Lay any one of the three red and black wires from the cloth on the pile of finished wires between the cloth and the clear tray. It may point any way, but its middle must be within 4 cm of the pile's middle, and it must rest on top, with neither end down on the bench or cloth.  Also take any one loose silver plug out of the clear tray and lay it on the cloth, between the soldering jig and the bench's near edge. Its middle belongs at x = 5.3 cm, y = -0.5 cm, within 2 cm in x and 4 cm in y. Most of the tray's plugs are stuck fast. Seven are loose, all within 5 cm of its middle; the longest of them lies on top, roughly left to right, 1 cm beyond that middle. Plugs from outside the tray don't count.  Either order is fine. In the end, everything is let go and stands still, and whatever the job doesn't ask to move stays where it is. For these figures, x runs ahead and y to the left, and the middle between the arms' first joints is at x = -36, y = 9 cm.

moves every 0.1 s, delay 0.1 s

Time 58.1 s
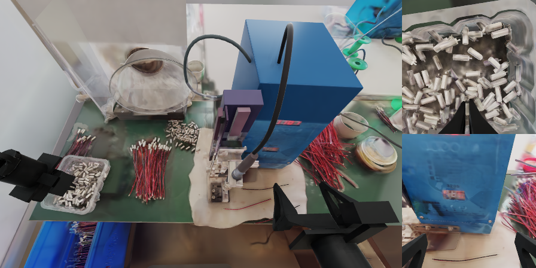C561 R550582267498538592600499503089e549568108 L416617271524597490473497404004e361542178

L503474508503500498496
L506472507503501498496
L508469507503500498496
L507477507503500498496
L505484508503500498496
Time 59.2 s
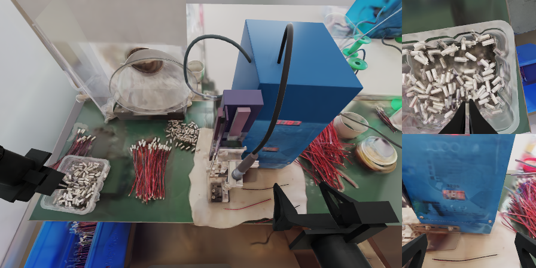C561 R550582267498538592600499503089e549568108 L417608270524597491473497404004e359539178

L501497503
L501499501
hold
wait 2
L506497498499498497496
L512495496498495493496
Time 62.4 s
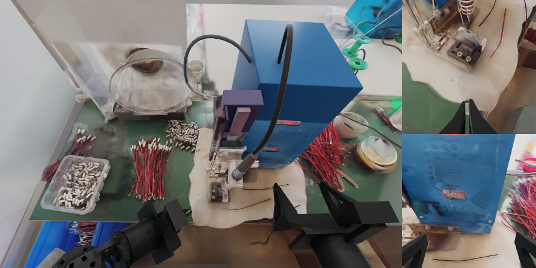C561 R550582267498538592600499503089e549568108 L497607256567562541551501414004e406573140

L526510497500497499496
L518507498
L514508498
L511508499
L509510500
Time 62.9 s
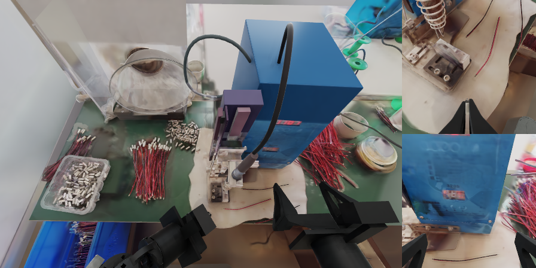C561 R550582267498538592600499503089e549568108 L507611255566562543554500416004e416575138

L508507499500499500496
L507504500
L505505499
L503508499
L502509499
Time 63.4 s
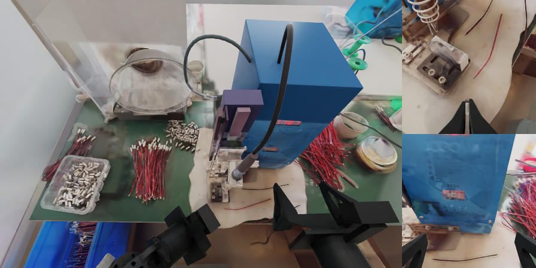C561 R550582267498538592600499503089e549568108 L509614255565562544555500417004e418576138

L502508500
L503505500
L502502499
L502501499
L502501499
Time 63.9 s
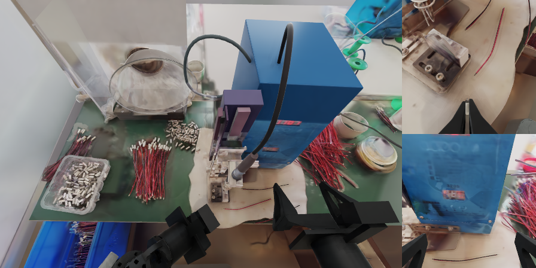C561 R550582267498538592600499503089e549568108 L509617255565562544555500417004e419576138

L502501499
L502501499
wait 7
L500500500500500500517
L500500500500500500517
L500500500500500500514
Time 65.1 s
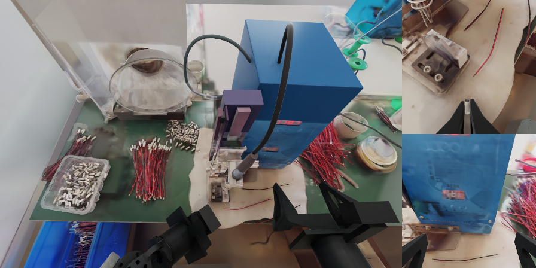C561 R550582267498538592600499503089e549568108 L510617255565562544555501417012e419576138

hold
L497490500
L496481499
L491471497501498499510
L486467496501497498510
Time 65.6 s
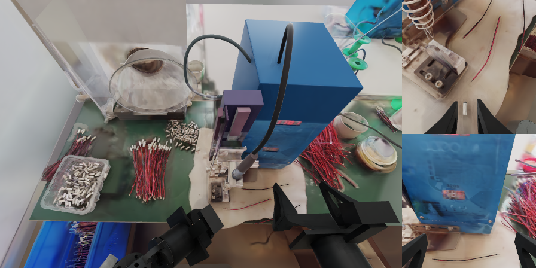C561 R550582267498538592600499503089e549568108 L511611255566561544556501417022e419576137

L481469494501496498506
L479472492501495498500
L482476492501496498500
L485480493500497498500
L491490496
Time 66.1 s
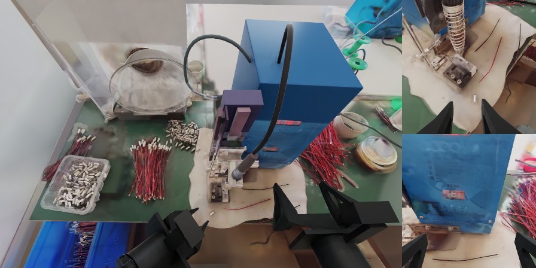C561 R550582267498538592600499503089e549568108 L502596253564557551561501421029e416574130

L496497498
hold
hold
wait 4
L489501502500495501494
L477501504499491501494
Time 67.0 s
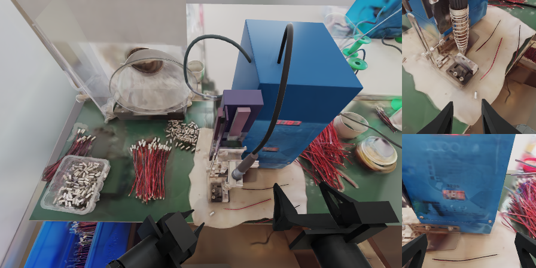C561 R550582267498538592600499503089e549568108 L500595253564557552563500422028e415573128

L468501505498488502485
L466501505498487502489
L476499504499489500495
L476500503498489500488
L470501505497487501488
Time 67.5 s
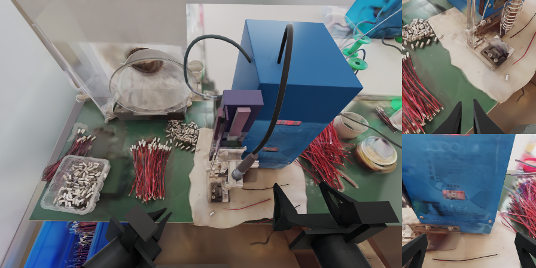C561 R550582267498538592600499503089e549568108 L484596255550561562577502436007e418572121

L472500505498488501500
L471503508498487501500
L470505509496486501500
L478504507496488500500
L477505509497488501500
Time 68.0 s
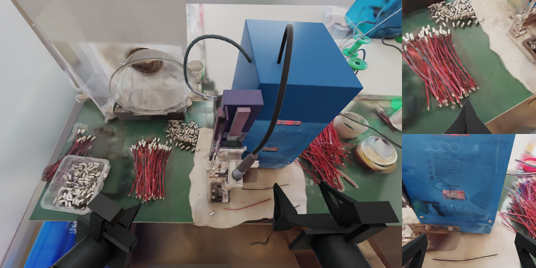C561 R550582267498538592600499503089e549568108 L468598259533566568589501455000e425572117

L472507511496486501500
L477507509497488501500e529502502
L477507510497488500500e529502505
L475508511496487500500
L480507510496489500500
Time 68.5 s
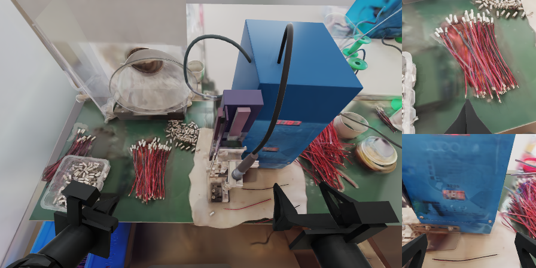C561 R550582267498538592600499503089e549568108 L454602262516571569597501476000e436572117

L485508511498492500500
L489511509498495500500
L491513507498496500500
L492509506499496500500
L495507506
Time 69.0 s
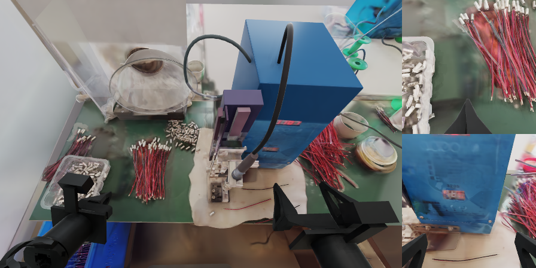C561 R550582267498538592600499503089e549568108 L446607266508574566599501487000e442574121

L499506505500499499500e495502505
L498506504e492502505
L496505504500499501500
L496506504
L498506505500499500500
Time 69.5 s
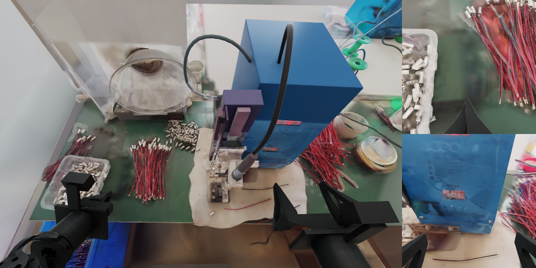C561 R550582267498538592600499503089e549568108 L445611266507575565599500490000e442574122

L498504504
L499500504e494501503
L499498503e493501502
L498498503
L499498503
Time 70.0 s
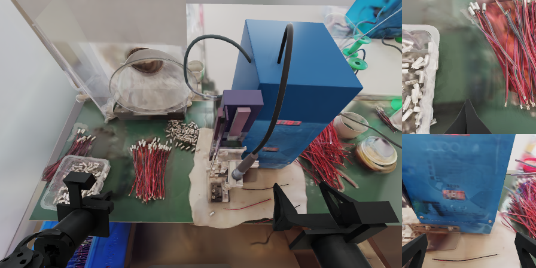C561 R550582267498538592600499503089e549568108 L444613267507576565600499491000e441574123

L500498503
L500499502
hold
hold
hold
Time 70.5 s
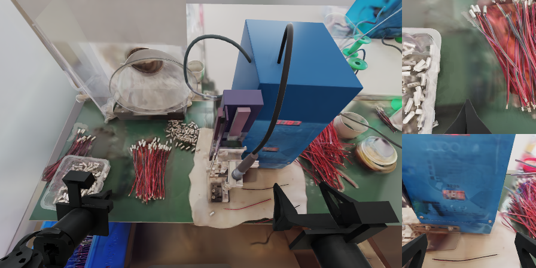C561 R550582267498538592600499503089e549568108 L444612268506575566600500491000e441574124

L496500505
L493500509500499500500
L491499512
L490498512500498500500
L493499507
L496500504e491501505
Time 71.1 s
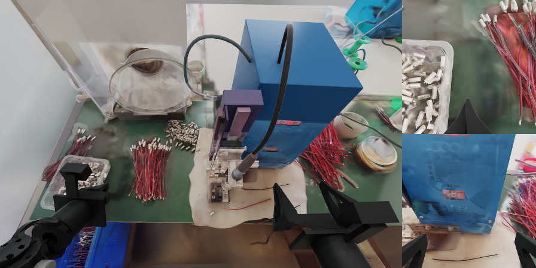C561 R550582267498538592600499503089e549568108 L440612272505575566600501492000e440575127

L495501503e489501504
L494502501
L495501502
L495500503
L495500502
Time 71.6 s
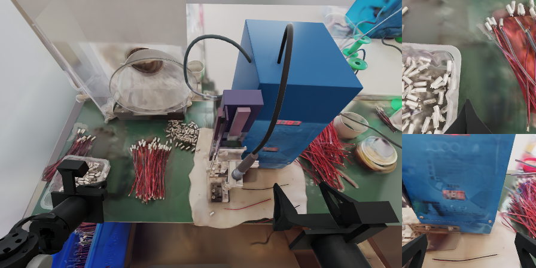C561 R550582267498538592600499503089e549568108 L439612273505575566600500493000e438576129

L494500502499499500500
L492501503
L493501503e492501503
L494501501e493500501
L494501500
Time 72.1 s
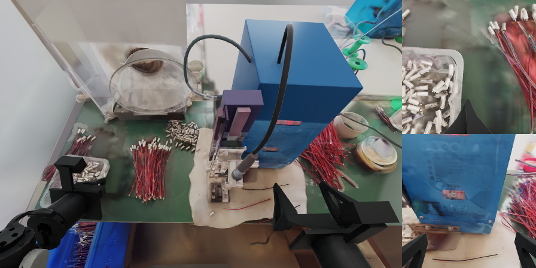C561 R550582267498538592600499503089e549568108 L438612275506575566600498493000e436576131

L494502499
L495502499
L495502499
L495502499
L495502499
L496501499
L497501499
L498501499
hold
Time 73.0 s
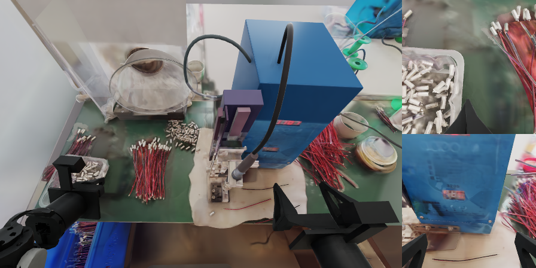C561 R550582267498538592600499503089e549568108 L437612275506575566600499493000e435576131

hold
L497500502500499500500
L494500504
L495501503
L496501503500499500500
L497501504
L498501503
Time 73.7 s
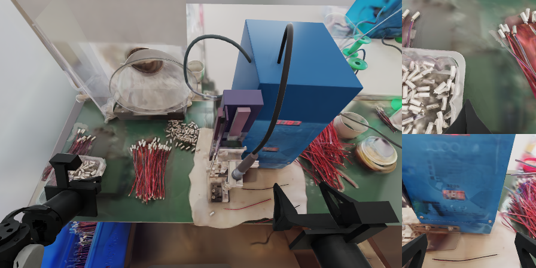C561 R550582267498538592600499503089e549568108 L435612276504575566600499494000e435576132

L499501502
hold
hold
hold
R501502498497498500500 L503500499
R502503495493495500500 L504498497
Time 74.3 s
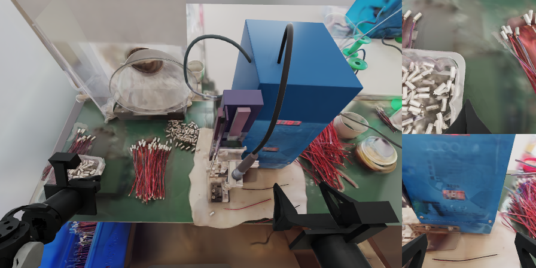C561 R550582267498539592600499503089e550568108 L434612277504575566600500495000e435576133

R502504492490493499488 L505496497
R506503491488492498488 L508495497
R505504490486490498486 L509493496
R505504490486489497492 L510491495502501499500
R506503491487490496488 L510489495503501498500
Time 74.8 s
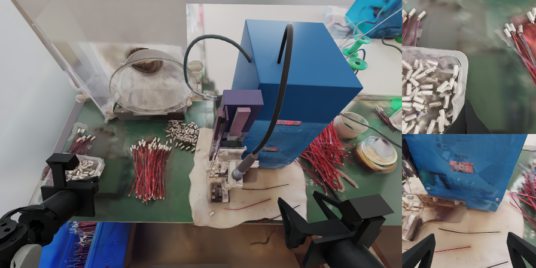C561 R550586261486558580599500517071e561568110 L433611276501576565600502496000e435576132

R506503491487490496492 L511488495503502498500
R504502493489492497487e542494513 L511487496503502497500e493498492
R505500495492493497491e572480516 L511486496503502497500e491498492
R505500496493494496500 L510485495504503497500
R503503493492492496500e596460525 L508485494504503498500
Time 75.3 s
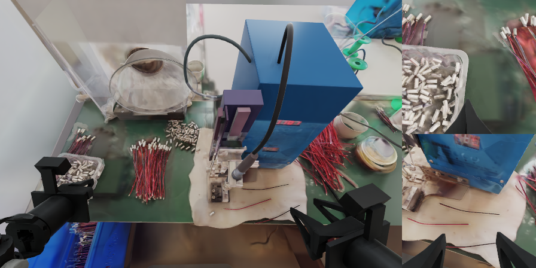C561 R553588257480572566596501529051e581564116 L433607273501574568600502496000e433575128

R505505490489491494495e607449536 L509485494504503498500
R507506488486489493495e612439546 L510485494504503497500
R508508485483487492489e619425560 L509485494504504497500
R511510482479484490492e622412572 L507486492504504497500
R514513480478481488486e622400583 L505486492505504497500
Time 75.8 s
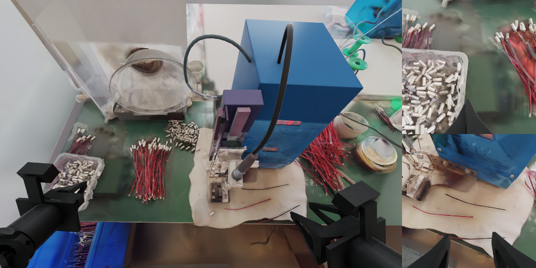C561 R551588256476578558593501537040e605554124 L433601270503570571600502494000e430574123

R518514478477478486491e618390591 L505486491505504497500
R522516479479473486500e612382594 L505487491505504497500
R526517480481470485500e603378594 L505487491505504497500
R532519483484466485493e593378590 L503488491505504497500
R536519485486463486493e582381583 L502488490505504497500e483492485
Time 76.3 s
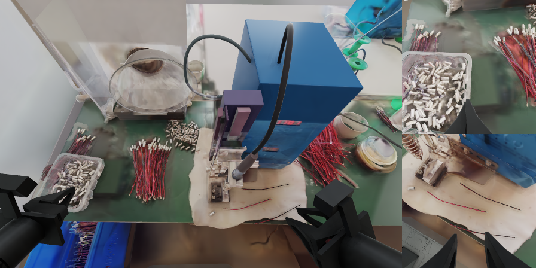C561 R547590253470584546585502552027e624541138 L430596266506565576599502490000e425572117

R541519487489461487500e570388575 L502488490505504497500e482491484
R545518490491460488500e559398565 L501488490505505497500
R549517493494460488500e547411555 L501488490505505497500
R549516495495460489500e537425546 L503489489505504497500
R547515497497460491500e527440537 L504489489505504497500
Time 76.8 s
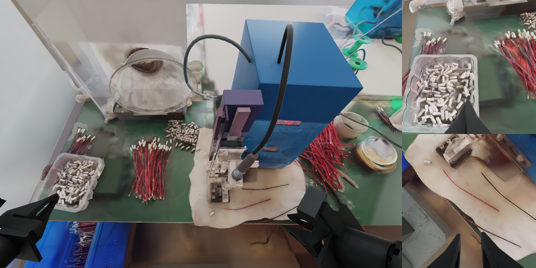C561 R547594250462587530565502576021e637524154 L426592262510558581599502486000e418568110

R542514498498460492500e519454530 L504489489505505496500
R538512499498461493493e512468525 L503489491505504497500
R533511501499463494493e507480520 L502489491504504497500
R527509503500467495500e502490517 L505490492504504496500
R520507506501472497500 L506490492504504497500
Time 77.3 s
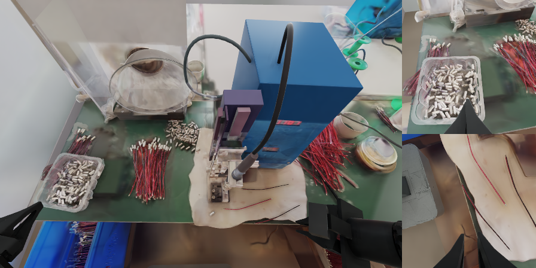C561 R555600247458590509524502597014e642513164 L423588258514552584598502483000e414564104

R512504510502480499500 L504491492504504497500
R504504508502483500500 L506491493503504497500
R501506505501483501500 L505492494503503497500
R499508503500483501500 L507491495503503497500
R499508506500489500500 L508493496502503497500
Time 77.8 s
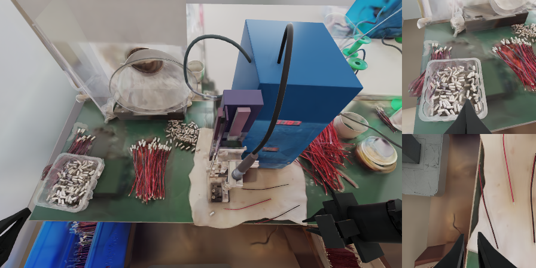C561 R561604248459591494486501599014e641514169 L420586255516548586598502480000e412561100

R497507508501495500500 L508494497502503497500
R496506506501497501500 L509494498502503497500
R497507503500497500500 L509495498501502497500
R498508503500497500500 L509495497501502497500
R497507504500497500500 L509494498502502497500
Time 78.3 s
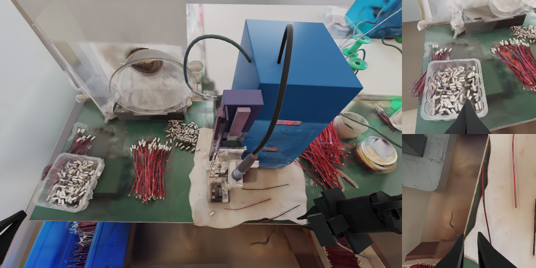C561 R560607250460591490477500597014e639518171 L420585254518547586598502479000e411560098

R498506504 L509495498502502497500
R498503503 L510496499501502497500
R499501502 L510496499501502497500
L510496499501502497500
L510496499501502497500
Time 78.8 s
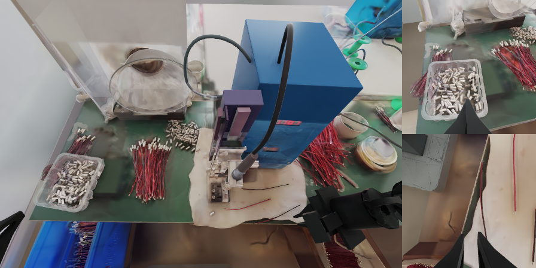C561 R560609251460591489475501597014e637520173 L420584254518546587598502479000e411560098

L506497499
L504498499
L503499500
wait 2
R499503502500497500500
R497506503500495500500
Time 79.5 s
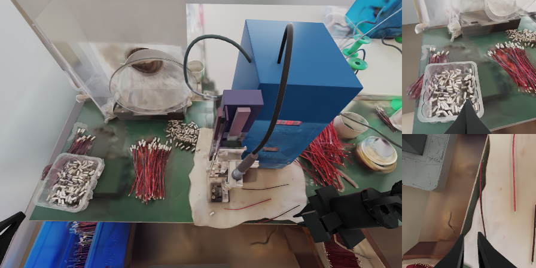C561 R560609251460591489474501597014e637521173 L421583254520545587597501478000e411560098

R495508505501495501500
R493507505500494501500
R495508504500494500500
R494508506501495500500
R494508506500496501500
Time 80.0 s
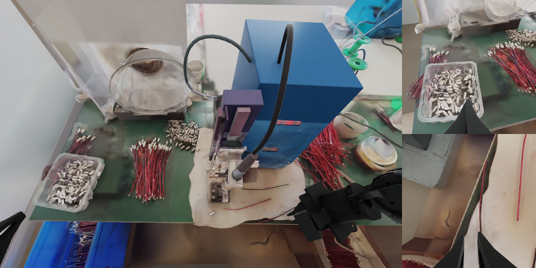C561 R558613253461591485464501593014e634525176 L421583254520545587597501477000e411560098

R496509505500497500500
R496509505
R496508503
R498505502
R499502501
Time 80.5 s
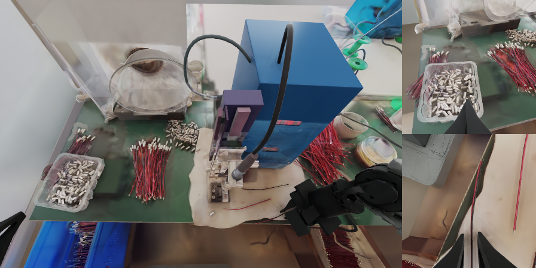C561 R556617255462591483461501592014e631528178 L421583254520545587597501477000e411560098

R500501501500500500487
R500501500500500500487
hold
hold
R500498500
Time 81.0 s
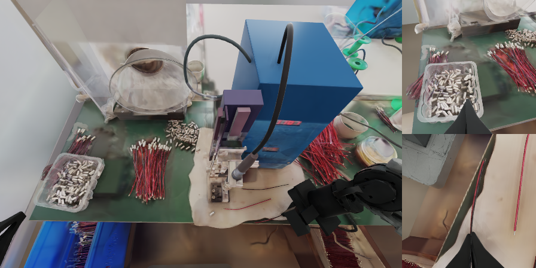C561 R556617255462591483460501592001e631528178 L421583254520545587597501477000e411560098

R500494500
R500487500
R501481500
R501476500
R503473501
R503482501
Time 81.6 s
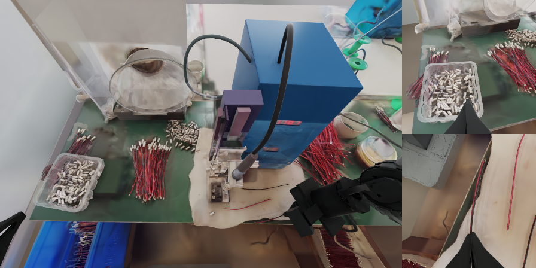C561 R555612255462591483461500592001e632526178 L421583254520545587597501477000e411560098

R502492499
R502497498
R501499497
R502499498
hold
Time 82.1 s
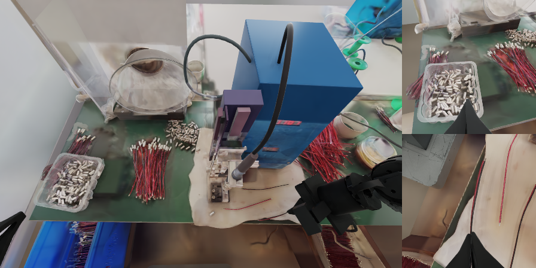C561 R556608256462591484461500592001e633525178 L421583254520545587597501477000e411560098

hold
hold
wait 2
R496499499500504501500
R492497497499508502500
R488496494499511503500
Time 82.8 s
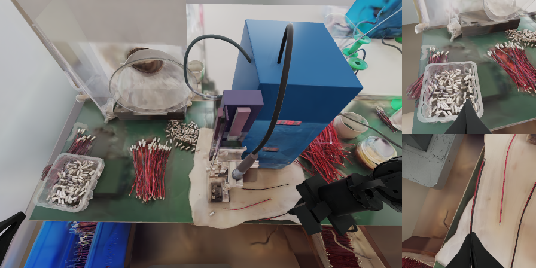C561 R555607256461591485464500593001e634524178 L421583254520545587597501477000e411560098

R487498491499513503500
R486498489499515504500
R485497488499516504500
R485497488499517504500
R485497488499517504500
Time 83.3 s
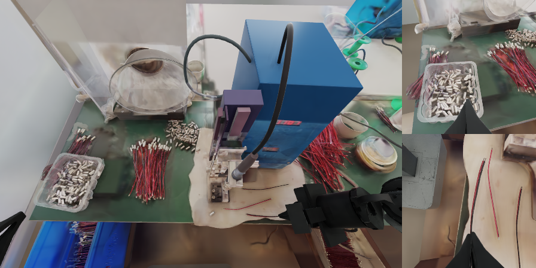C561 R548605253452587496491499600001e636523172 L421583254520545587597501477000e411560098

R484498487499516504500
R482498487499516504500
R478498488499516505500
R474499489500516505500
R467501490500516505500
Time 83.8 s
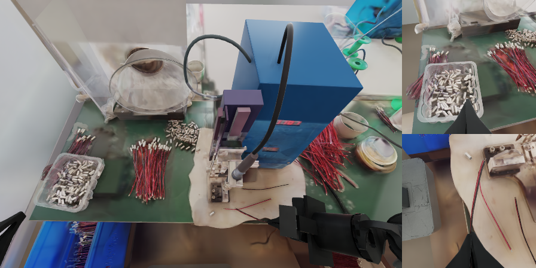C561 R539602250447584513522499598001e636524165 L421583254520545587597501477000e411560098

R460502490500516505500e480534480
R470502491500509504500e484526486
R468503492500509504500
R467503495500513504500
R472500500501510503500
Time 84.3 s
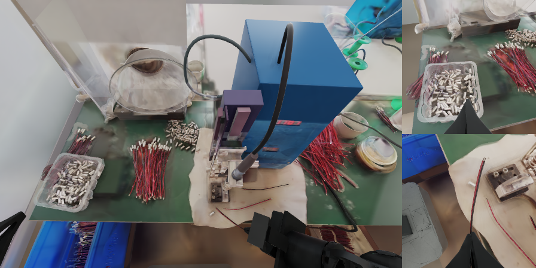C561 R526603248448581527544498590001e630535158 L421583254520545587597501477000e411560098

R463500497500509505500
R463501504500513503500
R469501506501511502500
R464500508500510503500
R465501514500512501500e460533503
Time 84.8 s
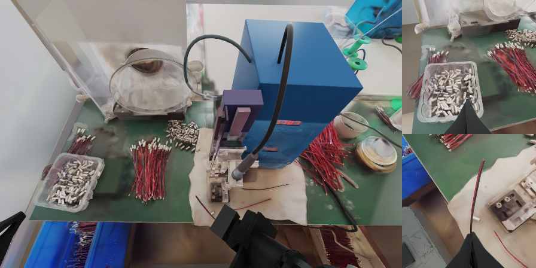C561 R511602250451578538560498580001e615551154 L421583254520545587597501477000e411560098

R467500516500512501500e461530506
R464499517499511502500
R467498523499512501500
R469499524499512501500
R464498524499512501500e463518526
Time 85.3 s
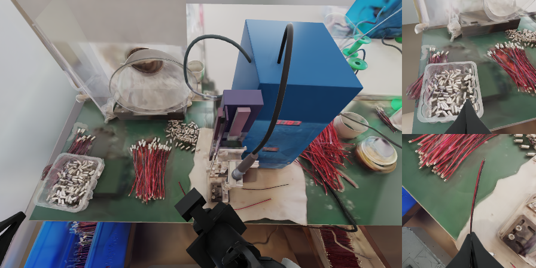C561 R498603256460579547575499566001e597564155 L421583254520545587597501477000e411560098

R464497525500511501500
R470496526501510500500
R472497527501512500500e461513522
R466499522499511501500e456512520
R467498523499510501500
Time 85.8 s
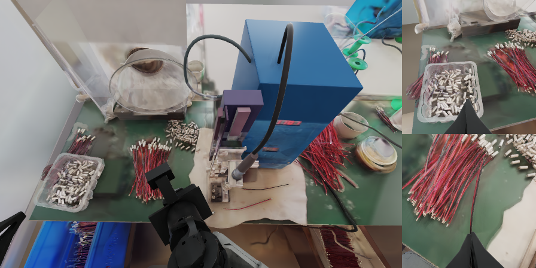C561 R484604267472580553587498549001e578572164 L421583254520545587597501477000e411560098

R466498523499511501500
R467501521499512501500
R470502519499511501500e453505512
R473504516499508501500e465502512
R480504516500506501500
